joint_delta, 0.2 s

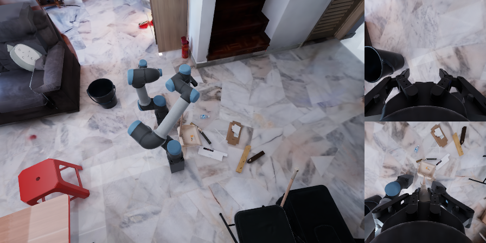R joints -149 -113 84 -60 -90 17, 167 2 808, 0 0 -100, 24 -97 0, 23. L joints -101 -95 138 -144 -75 10, -118 679 416, -21 24 -95, 91 -30 -28, 85. Camera -109 -811 1923, 15 48 -87, 95 -30 0

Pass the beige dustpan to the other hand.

R669428557519503673477
